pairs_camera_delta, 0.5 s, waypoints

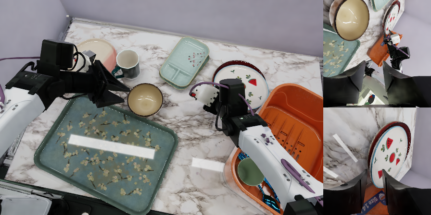R 230 -21 730, 5 -35 94, 43 -84 -33, 36. L -117 -44 610, 74 -4 67, 48 -66 -57, 42. Camera 751, -1 -36 -93

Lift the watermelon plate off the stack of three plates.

R: position x=+5 y=+6 z=+16 rotation rx=-1.5 ry=+0.4 rz=+0.3 grip=-28 | L: position x=+0 y=+0 z=+0 rotation rx=+0.2 ry=-0.2 rz=+0.0 grip=-1
